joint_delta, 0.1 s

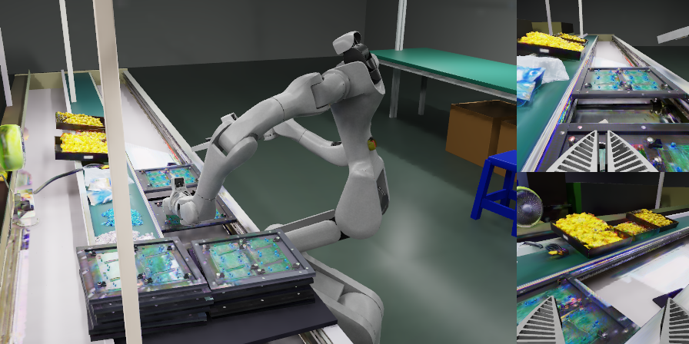R joints -78 0 1 -125 0 -46 -1, 512 -250 108, 94 -4 -33, -4 -100 2, 118. L joints -1 63 134 -84 -75 -45 -13, 434 153 22, 63 -72 -29, -75 -66 -1, 7. Base. Camera -535 1758 806, 34 -88 -34, -93 -36 0

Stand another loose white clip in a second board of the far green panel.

L535480492527493469497493 B500500500
